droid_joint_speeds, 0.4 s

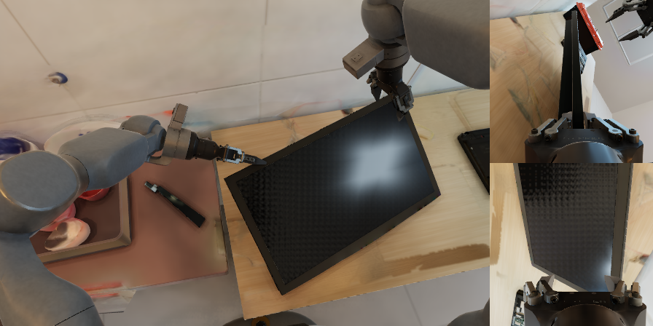R joints -100 -73 41 76 46 4 -72, 527 -375 296, -6 -35 -93, 95 27 -17, 75. L joints 136 71 -60 -68 -133 23 68, 494 -58 197, -24 -91 -34, -51 -17 84, 18. Camera 129 56 927, 45 -9 -89, -19 -98 0

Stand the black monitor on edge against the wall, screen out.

[-0.03, 0.00, -0.02, -0.04, 0.00, -0.02, 0.00, 0.28, -0.17, 0.02, -0.01, -0.12, 0.05, -0.07, -0.10, 1.00]
